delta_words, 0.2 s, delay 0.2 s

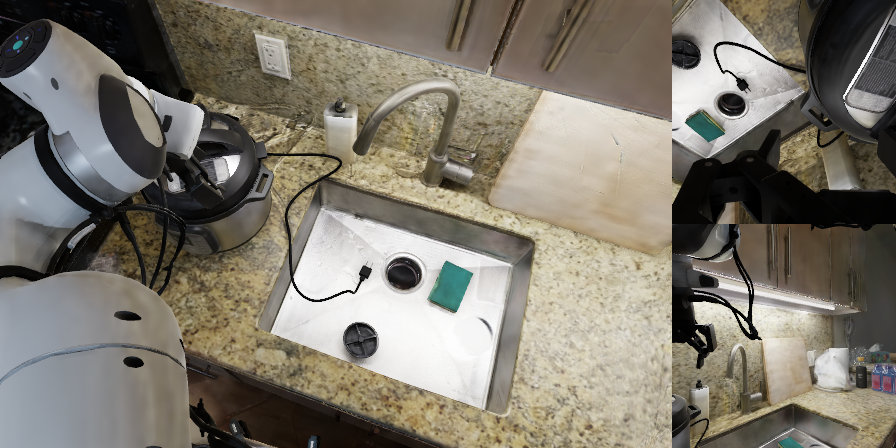R -202 636 399, 25 95 19, -51 -4 86, 69. Camera 1105, 0 90 44, 100 0 0

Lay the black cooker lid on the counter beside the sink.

R left 66 up 3 away 93 tipaway 4 cw 15 tipright 7 close 5
